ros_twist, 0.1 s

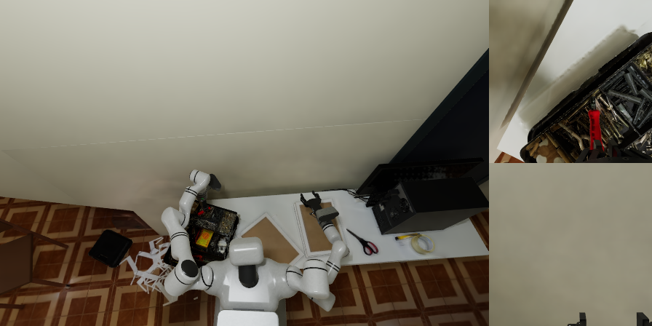R 433 -313 299, 93 28 -26, 28 -96 -4, 62. L 403 258 187, -6 9 -99, -84 -55 0, 13. Camera -128 -8 1490, 54 2 -84, 0 -100 -3

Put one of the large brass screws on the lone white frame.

right_twist: {linear: {x: 0.000, y: 0.000, z: 0.000}, angular: {x: 0.00, y: 0.00, z: 0.00}}
right_gripper: {position: 0.062}
left_twist: {linear: {x: -0.041, y: -0.052, z: 0.012}, angular: {x: 0.03, y: 0.03, z: 0.65}}
left_gripper: {position: 0.012}
